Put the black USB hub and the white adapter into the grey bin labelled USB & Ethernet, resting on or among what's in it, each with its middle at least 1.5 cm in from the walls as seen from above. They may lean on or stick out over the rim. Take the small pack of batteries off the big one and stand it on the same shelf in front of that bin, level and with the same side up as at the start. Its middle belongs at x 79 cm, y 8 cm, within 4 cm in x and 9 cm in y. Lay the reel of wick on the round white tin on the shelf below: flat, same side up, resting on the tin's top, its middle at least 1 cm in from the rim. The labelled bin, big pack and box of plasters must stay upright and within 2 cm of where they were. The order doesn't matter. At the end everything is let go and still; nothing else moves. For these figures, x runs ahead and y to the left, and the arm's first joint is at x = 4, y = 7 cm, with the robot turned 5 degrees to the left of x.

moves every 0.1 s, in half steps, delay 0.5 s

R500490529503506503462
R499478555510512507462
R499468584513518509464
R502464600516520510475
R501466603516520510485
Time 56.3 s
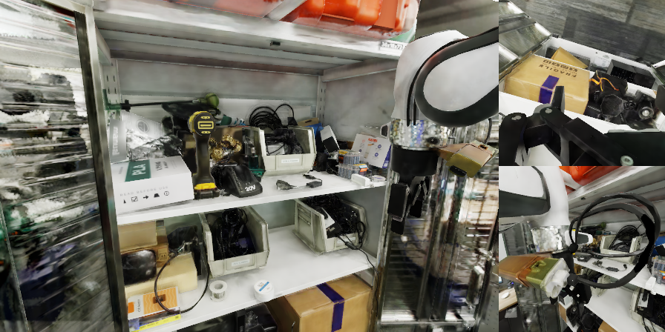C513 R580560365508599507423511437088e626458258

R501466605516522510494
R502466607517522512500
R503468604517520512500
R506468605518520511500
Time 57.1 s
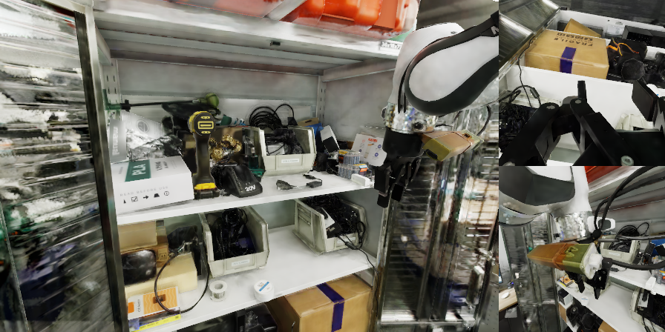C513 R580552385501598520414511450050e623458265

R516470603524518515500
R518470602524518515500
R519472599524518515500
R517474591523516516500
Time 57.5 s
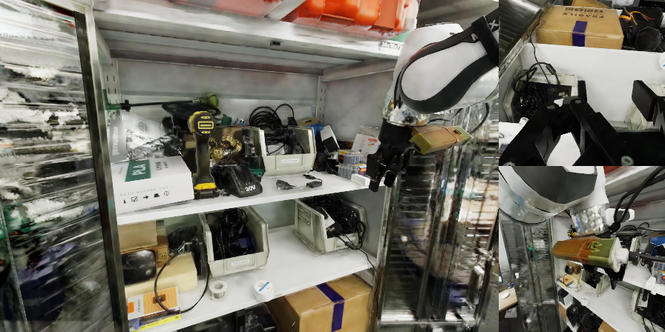C513 R582548399498596530409511459050e621457270

R512480571517512512500
R510482561516510510500
R510484555513510509500
R510484550513510509500
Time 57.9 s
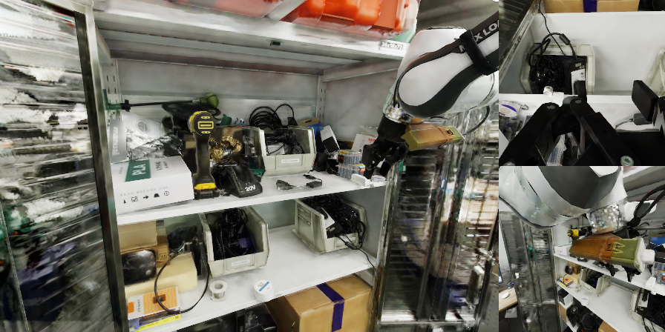C513 R585543413495591542406509468050e620458275

R510486546512508508500
R510488542510506507500
R508488536510506507500
R509488533508506507500
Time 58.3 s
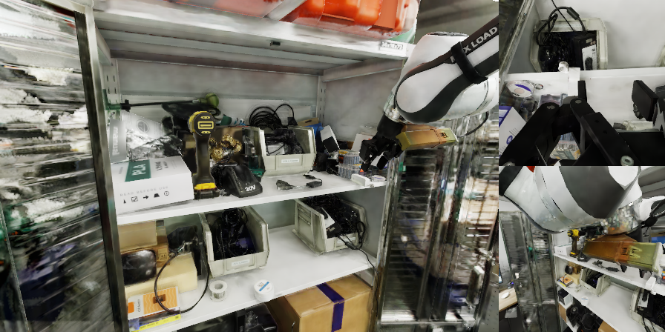C513 R587541422493586551404507474050e619458279

R508488532508506507500
R508488532507506506500
R506490528506504504500
R504492524504504505500
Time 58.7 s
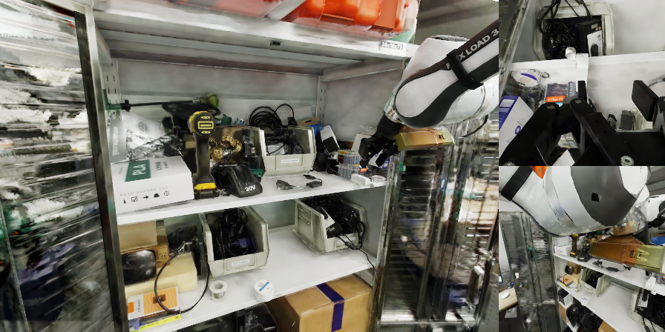C513 R588540427492583555403506477050e619458281

R503494521
R503494516
R502494514
R502494514
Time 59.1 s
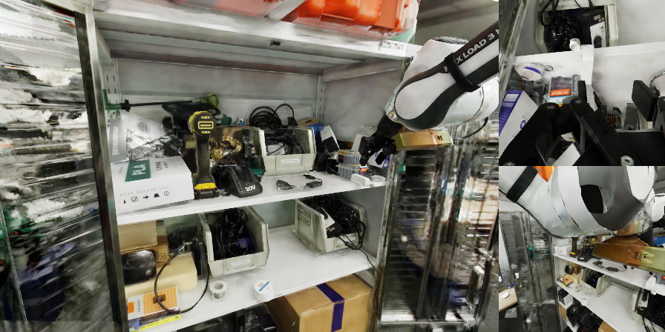C513 R589539429491581558402504479050e618459283

R502494514
R503494512
R501496508
R500498504
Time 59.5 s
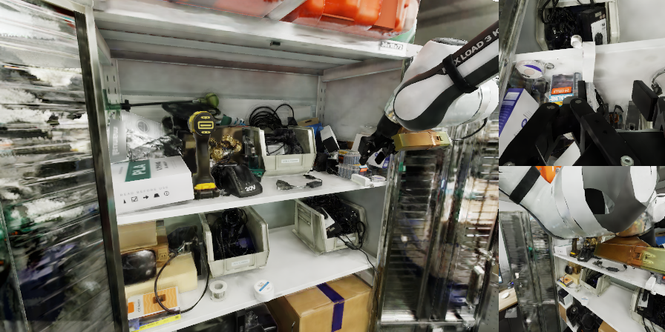C513 R589539430491581559402504480050e618459283

hold
hold
hold
hold
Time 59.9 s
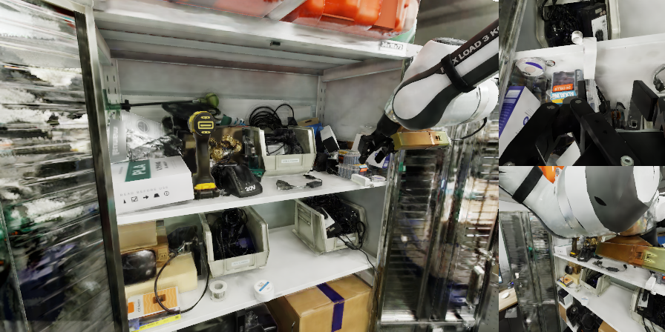C513 R590538432491580559402503481050e618459284

R503516512501496497500
R506530524
R510548542499492498500
R513556549499490498500
R512554551501490497500
R507536539501492497500
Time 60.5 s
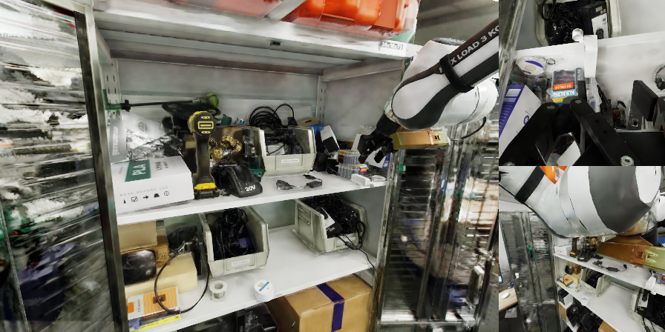C513 R590538432491580560402503481050e618459285

R502532530
R498526521
R497524517
R496524515
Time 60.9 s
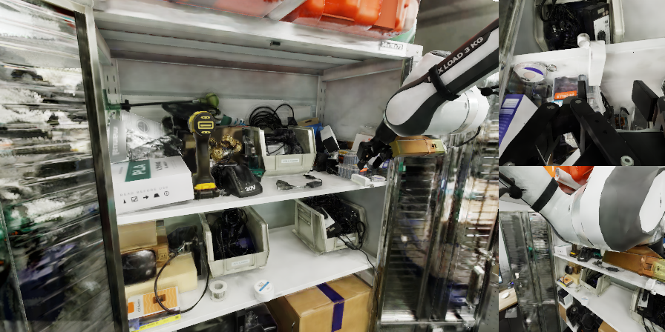C513 R591544437489580559402502479050e616460290

R497522512
R496518511
R495516509
R495516509
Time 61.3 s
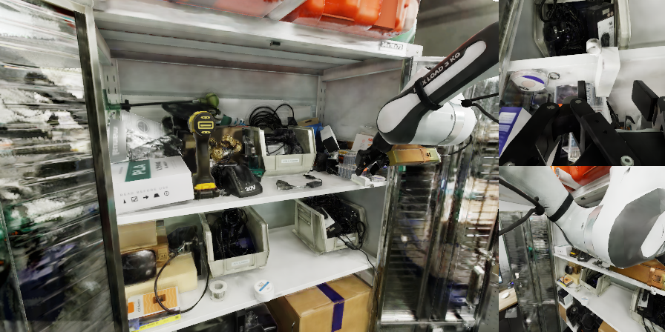C513 R592550441488580559403502477050e614462296

R494514507
R494510507
R494504505
R495500502
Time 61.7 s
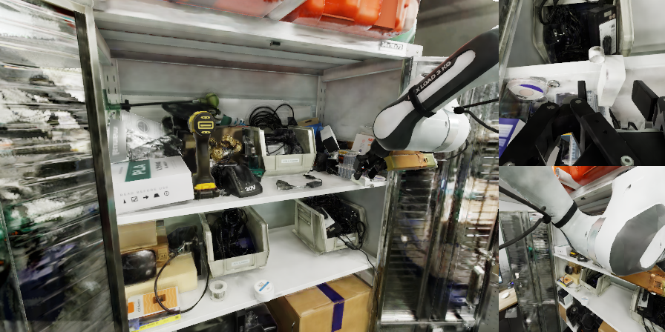C513 R592553443488580559403503477050e613463299

R494498501
R494498501
R496498500
R496498500
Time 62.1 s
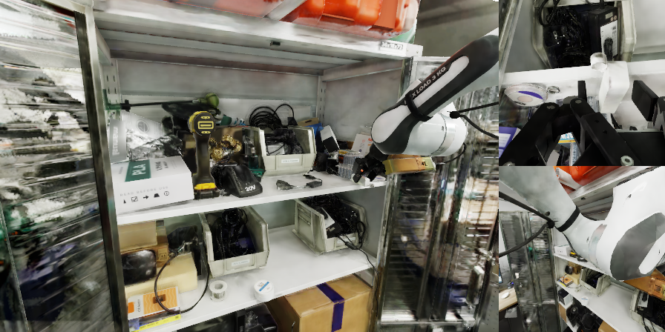C513 R592556444488580559403503477050e613464301

hold
hold
hold
hold
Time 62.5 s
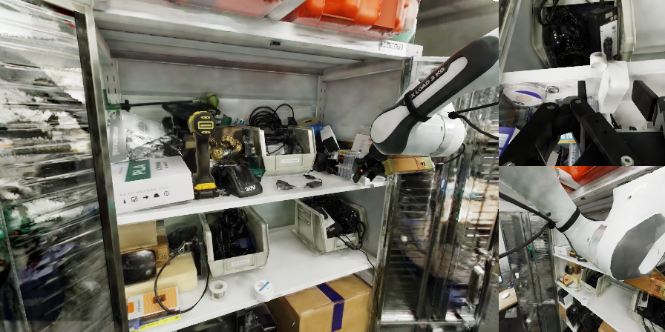C513 R591556444488580559403503477050e613464301

R500500500500500500460
R500500500500502500460
R500500500500502500460
R500500500500502500462
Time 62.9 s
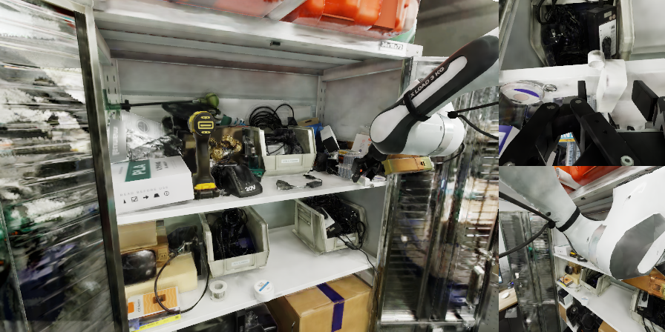C513 R591556444488580559403503476050e613464301

R500500500500502500473
R500500500500502500482
R498470490500500500484
R494440481500500500484
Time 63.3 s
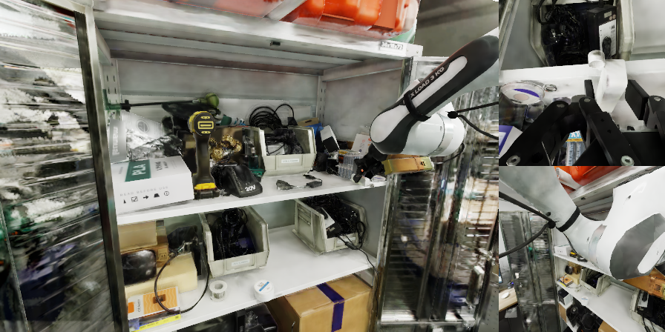C513 R591556444488580559403503476033e613464301

R464412470503496501484
R436394456503490503490
R417410452504486505490
R410432455502486505490
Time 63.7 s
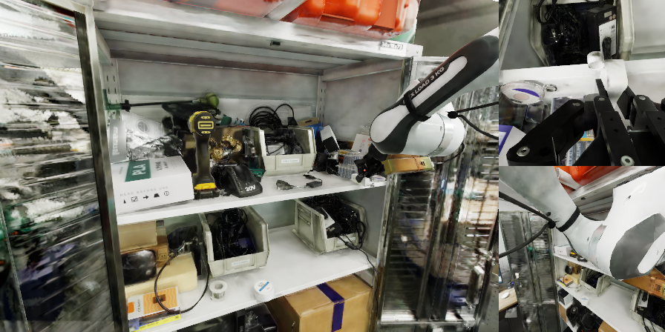C513 R591556444488580559403503476017e613464301

R411456459502486505490
R441480467499490503490
R440482470502490504490
R435476472502488505490
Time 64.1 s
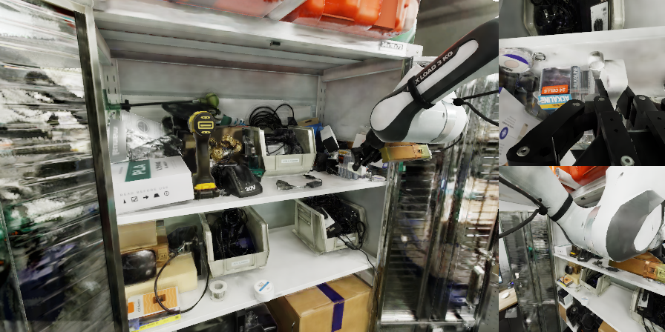C513 R585544443485577562404503473017e613462296

R421466472505486506490
R438470475504488505490
R436468485506488504490
R433468493509488505490
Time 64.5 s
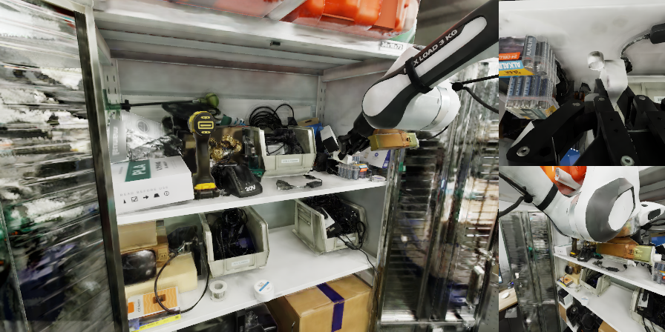C513 R572536440479575563406502466017e613461292

R419464500510488507490
R436474500508490503490
R436478518509494505490
R435482536511498504490
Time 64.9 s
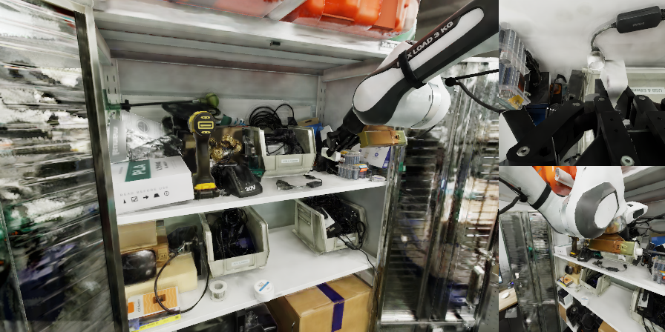C513 R563534438475573564407501462017e612461291

R426480549511500506490
R421484564513504505490
R425488578513506505490
R432490588515510504490
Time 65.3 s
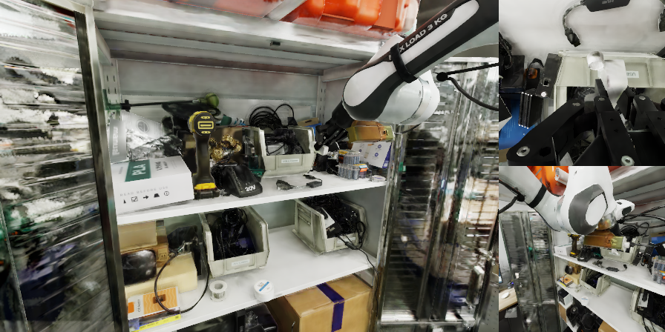C513 R552528437469569565410500457017e611461292

R454494569511508504490
R456492573512510503490
R455488575512510503490
R454486578512512503490
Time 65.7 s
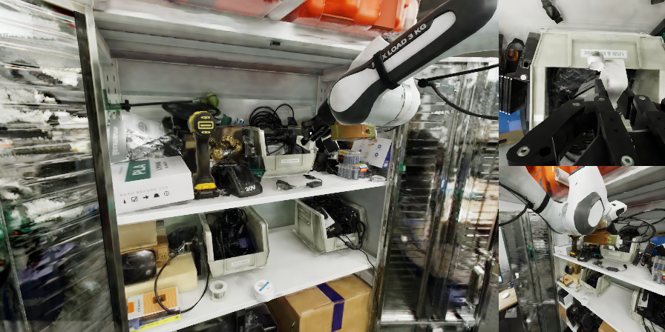C513 R542525442467564569410500457017e607463297

R458488567512508503490
R465506558509506500490
R475518546506504499490
R482524539504504498490
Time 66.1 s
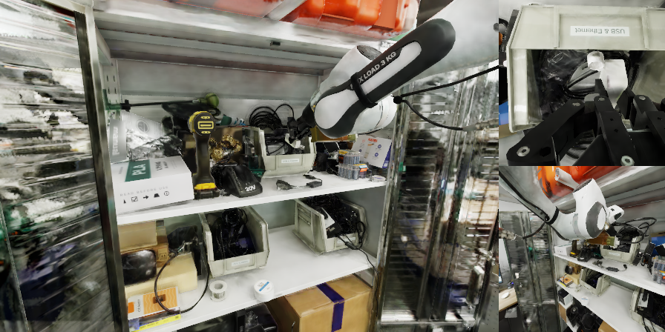C513 R534525452469560574408499461017e601468305

R486520533
R487516525
R488512521
R491510519504504498490
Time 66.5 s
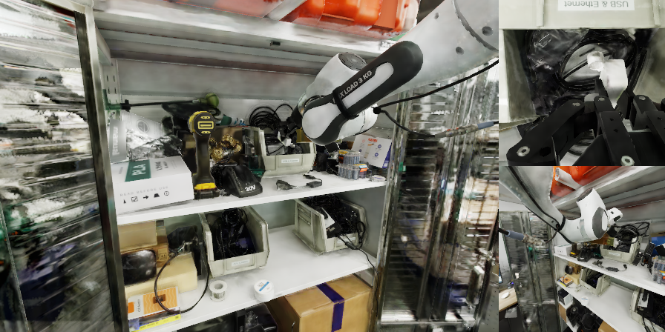C513 R529525460470556577406499465017e595473311

R490508518
R490508518
R491508515
R495504513
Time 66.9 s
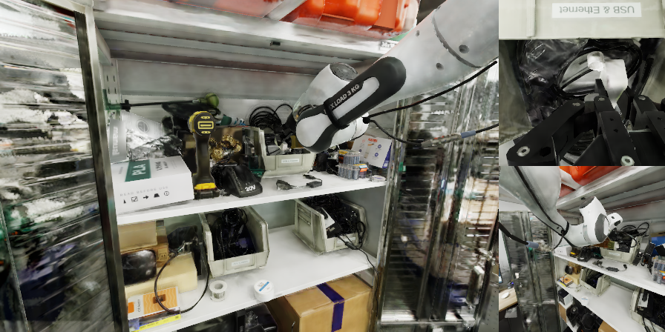C513 R527529464471556578406499466017e592477314

R498498510
R499496507
R501496506
R501498506
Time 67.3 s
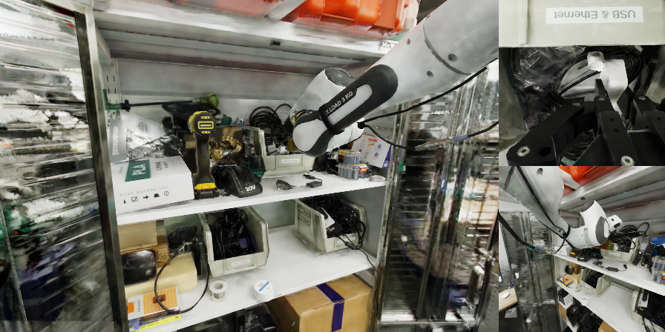C513 R526531466472556578406499467017e590479316

R500498504
hold
hold
hold
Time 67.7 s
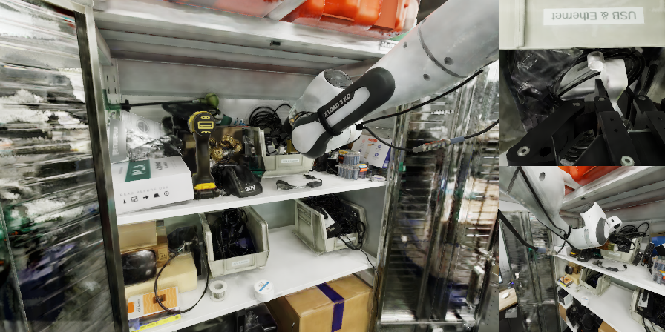C513 R525531466472555578406499467017e590479316

hold
hold
hold
R502500499500500500524
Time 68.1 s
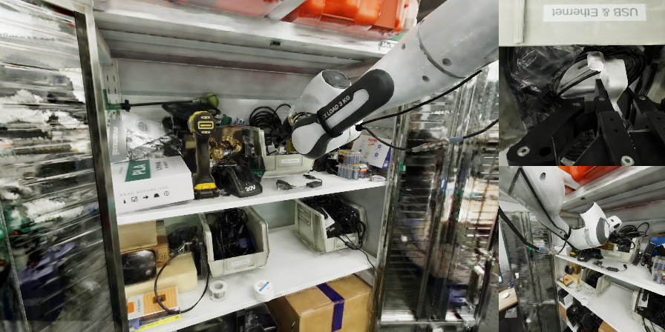C513 R525531467473555579406500467016e589480317

R502500499500500500524
R502500499500500500524
R499502498500500500516
R509480472493498499506
R519460445488498497500
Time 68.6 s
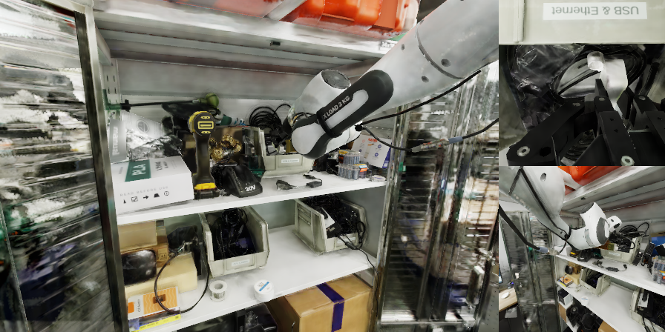C513 R525531467473555579405500467016e589480317

R534460419480500496500
R549470394471502494500
R557486380466502493500
R543500395473500493500
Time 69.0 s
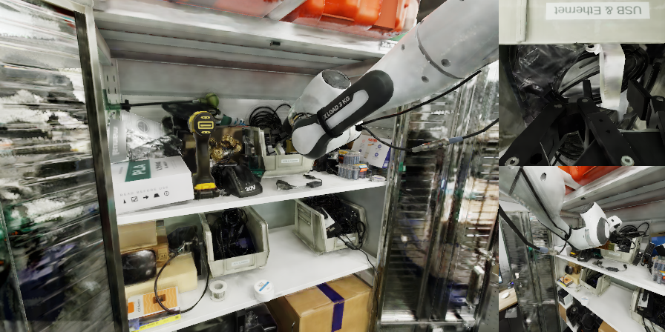C513 R525531467473555579405500467041e589480317

R543520397472500495500
R545542396469502494500
R552554393467506495500
R543542406472504497500
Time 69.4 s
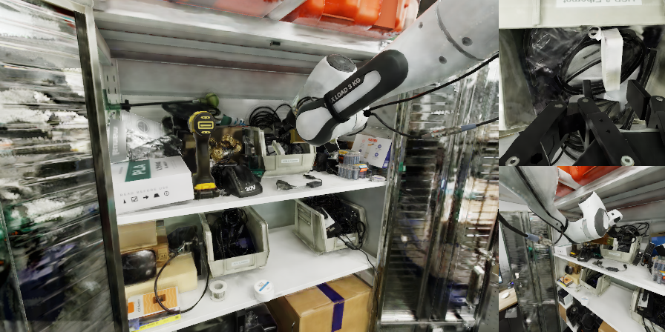C513 R529525462475560576405499470040e593475312

R541540407472516497500
R541542407472528497500
R531532422479524498500
R526528431482530499500
